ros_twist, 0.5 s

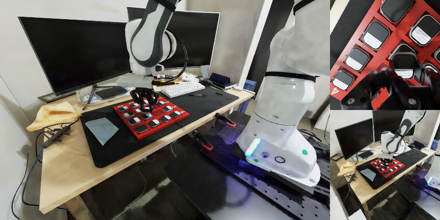R 431 171 57, -3 -2 -100, 87 49 -4, 40. Camera -3 475 368, 61 -60 -52, -70 -72 1

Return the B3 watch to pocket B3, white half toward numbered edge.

twist: {linear: {x: -0.010, y: -0.062, z: -0.018}, angular: {x: 0.01, y: 0.00, z: -0.41}}
gripper: {position: 0.027}
